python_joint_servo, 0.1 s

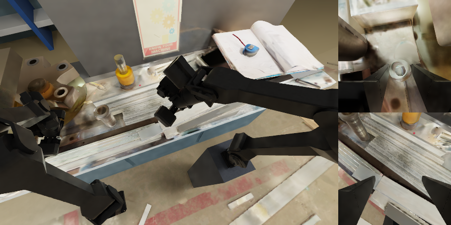R joints 37 68 48 -37 0 0, 244 -48 143, 45 33 -83, 60 -80 1, 86. L joints 22 109 62 -28 -22 -55, 324 432 14, 8 44 -89, 99 -17 1, 39. Camera -28 43 597, 46 -16 -87, -34 -94 0
right.servo_j([0.648, 1.179, 0.846, -0.645, 0.006, -0.003])
right.gripper.move(0.086)
left.servo_j([0.391, 1.903, 1.082, -0.485, -0.387, -0.962])
left.gripper.move(0.039)

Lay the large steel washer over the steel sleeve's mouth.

left.servo_j([0.389, 1.902, 1.081, -0.484, -0.384, -0.964])
left.gripper.move(0.037)
